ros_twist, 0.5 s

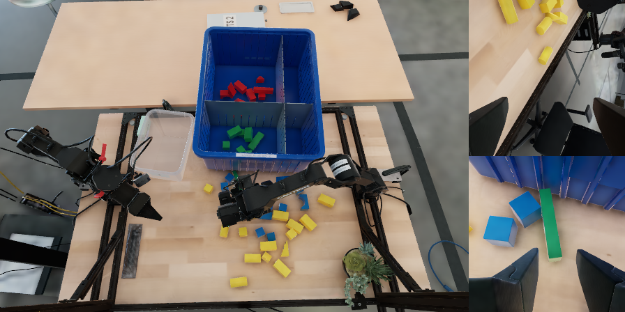R 1 -7 70, 62 14 -77, 22 -97 0, 27. L -127 255 224, -43 -70 -57, -36 -45 82, 67. Camera -334 20 1026, 44 0 -90, -2 -100 -1

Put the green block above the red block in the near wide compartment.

right_twist: {linear: {x: 0.007, y: -0.002, z: -0.029}, angular: {x: -0.08, y: 0.20, z: 0.20}}
right_gripper: {position: 0.026}
left_twist: {linear: {x: 0.000, y: 0.000, z: 0.000}, angular: {x: 0.00, y: 0.00, z: 0.00}}
left_gripper: {position: 0.068}
